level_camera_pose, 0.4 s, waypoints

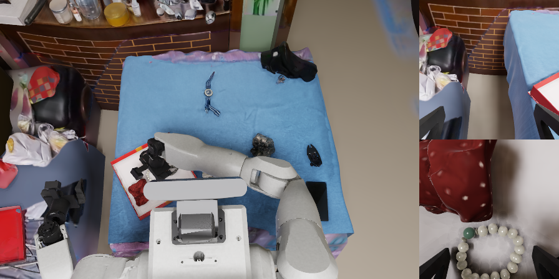R -250 1319 472, -23 95 -20, -65 0 76, 81. L -531 1183 392, -4 37 93, 100 0 4, 89. Camera 1343, -2 90 43, 100 2 0
R438830368477595480435500576081 L367796348496537593600500504089

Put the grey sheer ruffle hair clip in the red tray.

R438820367477595480435500576082 L367796348495538593600500505089
